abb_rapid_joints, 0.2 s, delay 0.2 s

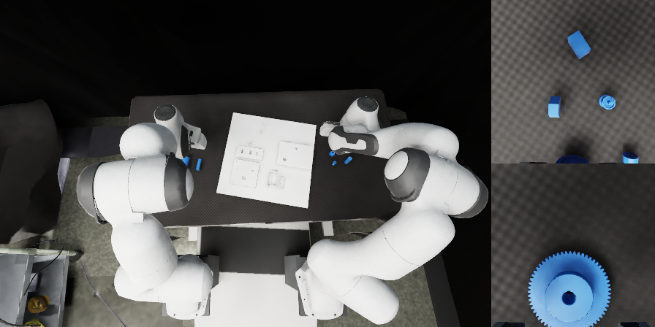R joints -41 37 25 -122 -32 151 62, 544 -376 48, -1 1 -100, -16 -99 0, 52. L joints -3 21 7 -137 -7 157 63, 497 288 85, 0 0 -100, -16 -99 0, 28. Camera 48 29 1173, 32 0 -95, 0 -100 0
T_ROB_R: MoveAbsJ [-41.0,36.6,25.5,-121.5,-31.6,150.6,62.4], vmax, fine, tool0;
T_ROB_R: g_MoveTo 51.9;
T_ROB_L: MoveAbsJ [-3.3,21.0,6.7,-136.9,-7.1,157.4,63.5], vmax, fine, tool0;
T_ROB_L: g_MoveTo 27.9;

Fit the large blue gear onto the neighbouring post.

T_ROB_R: MoveAbsJ [-38.3,40.3,23.2,-118.0,-32.9,151.6,65.1], vmax, fine, tool0;
T_ROB_L: MoveAbsJ [-1.3,23.8,6.2,-133.6,-7.2,156.9,66.9], vmax, fine, tool0;
T_ROB_L: g_MoveTo 29.0;
